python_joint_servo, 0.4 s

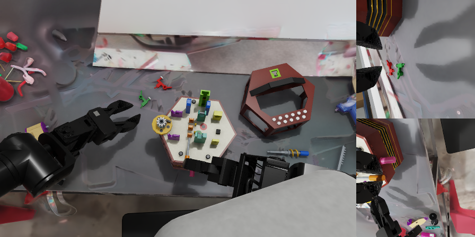R joints -41 -54 87 -134 58 10 44, 277 24 150, 29 59 -76, 14 76 64, 11. L joints -43 63 -83 -97 -133 -5 5, 456 173 73, 50 -57 -65, 81 58 11, 31. Camera 151 56 914, 31 -2 -95, -5 -100 0
right.servo_j([-0.712, -0.948, 1.525, -2.332, 1.020, 0.168, 0.770])
right.gripper.move(0.011)
left.servo_j([-0.751, 1.094, -1.441, -1.694, -2.321, -0.087, 0.090])
left.gripper.move(0.031)

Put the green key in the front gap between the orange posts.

right.gripper.move(0.000)
left.servo_j([-0.698, 1.046, -1.428, -1.588, -2.297, 0.022, 0.073])
left.gripper.move(0.030)
